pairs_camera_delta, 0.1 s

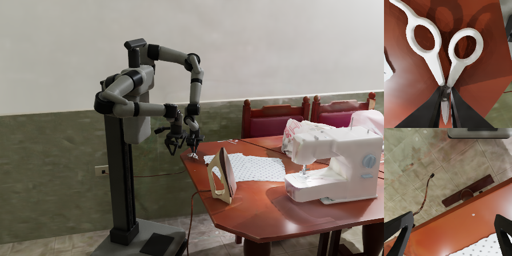R -77 106 1738, -2 94 35, 34 -32 88, 89. L 13 130 1972, -1 94 34, -98 -8 18, 11. Camera 818, 0 -94 -34

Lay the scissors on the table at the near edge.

L: position x=-1 y=+5 z=+5 rotation rx=+0.0 ry=-0.3 rz=-0.6 grip=-11
